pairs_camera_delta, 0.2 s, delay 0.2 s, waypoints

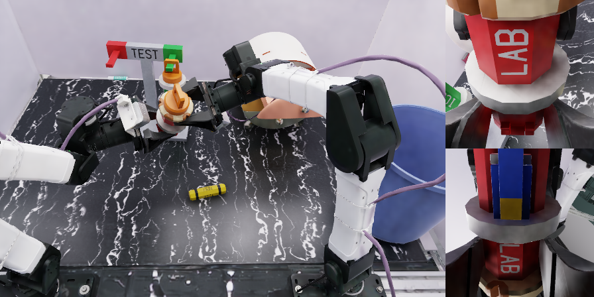R -100 -81 707, -93 37 4, 36 91 -20, 47. L -129 -57 753, 91 -29 30, 36 91 -21, 46. Camera 708, 6 -69 -72

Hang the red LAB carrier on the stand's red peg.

R: position x=+0 y=+0 z=-1 rotation rx=+0.0 ry=+0.7 rz=+0.1 grip=+19 | L: position x=+0 y=+0 z=+1 rotation rx=+0.0 ry=+0.0 rz=-0.2 grip=-46
